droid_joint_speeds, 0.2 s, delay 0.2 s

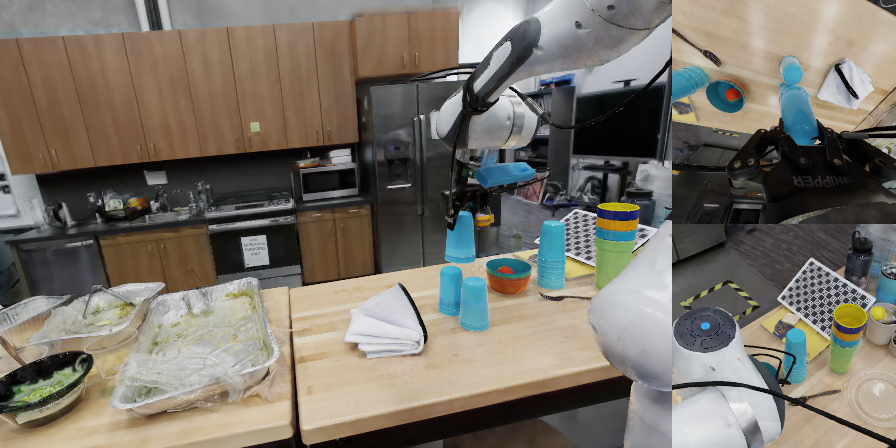R joints 3 -13 -11 -136 5 137 -19, 521 -65 249, 25 5 -97, -13 99 2, 55. Camera -206 426 506, 94 -23 -26, -26 -96 -10

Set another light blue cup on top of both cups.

[0.04, 0.00, -0.04, 0.00, -0.02, 0.00, 0.02, 0.83]
